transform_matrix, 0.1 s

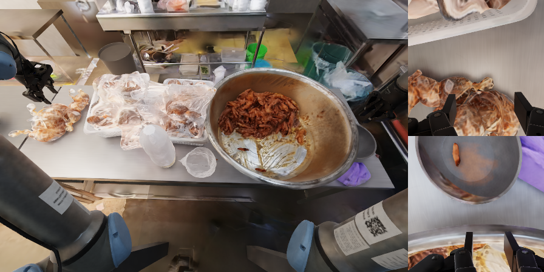R 571 -652 266, -1 1 -100, -99 12 1, 33. L 648 743 279, 5 11 -99, -100 0 -5, 60. Camera 132 4 825, 51 3 -86, 3 -100 -2
right matrix: -0.122 -0.992 -0.007 0.571 -0.992 0.122 0.006 -0.652 -0.005 0.008 -1.000 0.266; gripper: 0.033
left matrix: 0.002 -0.999 0.046 0.648 -0.994 0.003 0.105 0.743 -0.105 -0.046 -0.993 0.279; gripper: 0.060

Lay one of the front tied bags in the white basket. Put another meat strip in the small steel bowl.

right matrix: -0.140 -0.990 0.001 0.543 -0.990 0.140 0.006 -0.580 -0.006 0.000 -1.000 0.265; gripper: 0.035
left matrix: -0.059 -0.996 0.062 0.653 -0.987 0.067 0.143 0.794 -0.147 -0.053 -0.988 0.274; gripper: 0.058
